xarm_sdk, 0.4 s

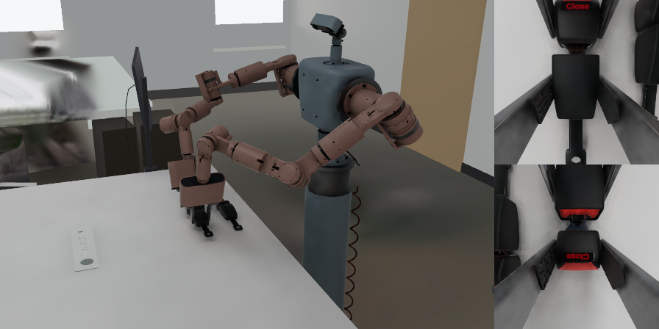R 516 -49 30, 0 39 -92, 100 -1 0, 51. L 518 28 32, -2 -37 -93, -100 1 2, 49. Camera 943 1679 850, -32 -88 -34, -94 34 0
right.set_servo_cartesian([515.7, -49.4, 29.8, -179.7, -22.8, 89.4])
right.set_gripper_position(529)
left.set_servo_cartesian([517.8, 28.3, 31.8, 178.7, -21.9, -89.9])
left.set_gripper_position(512)

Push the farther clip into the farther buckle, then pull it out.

right.set_servo_cartesian([517.8, -107.9, 31.4, -180.3, -22.4, 89.7])
right.set_gripper_position(107)
left.set_servo_cartesian([518.5, 33.7, 29.8, 178.5, -21.7, -89.9])
left.set_gripper_position(66)
